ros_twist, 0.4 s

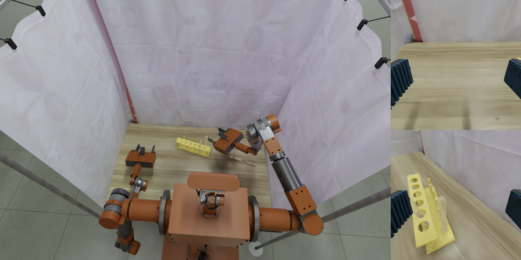R 537 -38 205, 61 67 -43, 76 -64 8, 88. L 458 390 132, 92 -1 -40, -1 -100 -1, 88. Camera -196 43 1368, 55 3 -84, 7 -100 1

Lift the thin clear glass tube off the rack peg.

right_twist: {linear: {x: -0.052, y: 0.021, z: -0.036}, angular: {x: 0.00, y: 0.24, z: -0.20}}
right_gripper: {position: 0.088}
left_twist: {linear: {x: 0.000, y: 0.000, z: 0.000}, angular: {x: 0.00, y: 0.00, z: 0.00}}
left_gripper: {position: 0.088}
